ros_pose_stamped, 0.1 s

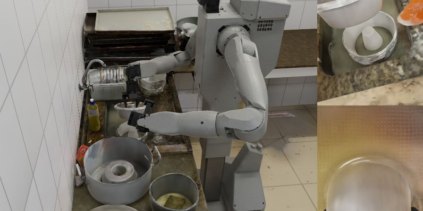R 497 -45 145, 5 37 -93, 100 5 7, 54. L 454 259 280, 2 -84 -55, -94 18 -30, 81. Camera 522 1645 1315, -9 -82 -56, -99 11 0
right_pose: {position: {x: 0.4966, y: -0.0446, z: 0.1450}, orientation: {x: -0.671, y: -0.716, z: -0.155, w: 0.113}}
right_gripper: {position: 0.0541}
left_pose: {position: {x: 0.4543, y: 0.2594, z: 0.2805}, orientation: {x: 0.504, y: -0.721, z: 0.396, w: 0.265}}
left_gripper: {position: 0.0813}

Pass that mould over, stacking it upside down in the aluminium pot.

right_pose: {position: {x: 0.4840, y: -0.0316, z: 0.1727}, orientation: {x: -0.637, y: -0.702, z: -0.250, w: 0.198}}
right_gripper: {position: 0.0140}
left_pose: {position: {x: 0.4278, y: 0.2322, z: 0.2781}, orientation: {x: 0.481, y: -0.681, z: 0.448, w: 0.322}}
left_gripper: {position: 0.0817}
